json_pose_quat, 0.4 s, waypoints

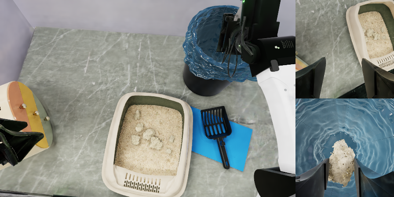R 543 -221 257, 75 -5 -66, -3 -100 4, 41. L 227 281 308, 73 -47 -50, -38 -88 27, 59. Camera 156 -5 770, 34 3 -94, 8 -100 0
{"right": {"position": [0.543, -0.221, 0.257], "rotation": [0.027, 0.911, -0.006, 0.411], "gripper": 0.041}, "left": {"position": [0.227, 0.281, 0.308], "rotation": [0.213, 0.858, -0.110, 0.454], "gripper": 0.059}}

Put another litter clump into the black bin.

{"right": {"position": [0.549, -0.211, 0.282], "rotation": [0.008, 0.893, -0.007, 0.450], "gripper": 0.000}, "left": {"position": [0.227, 0.280, 0.310], "rotation": [0.216, 0.856, -0.113, 0.457], "gripper": 0.060}}
